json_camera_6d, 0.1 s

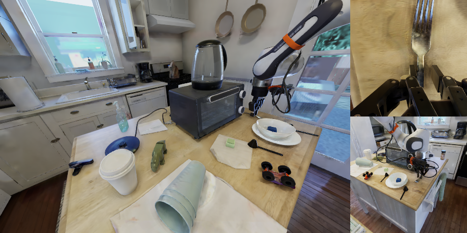R 482 -17 674, 7 89 44, -83 30 -46, 27. Camera 351, -7 -88 -47
{"arm": {"position": [0.482, -0.017, 0.674], "rotation": [0.547, 0.337, -0.766, -0.834, 0.297, -0.465], "gripper": 0.027}}

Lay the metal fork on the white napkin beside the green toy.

{"arm": {"position": [0.482, -0.014, 0.682], "rotation": [0.550, 0.356, -0.756, -0.833, 0.307, -0.461], "gripper": 0.028}}
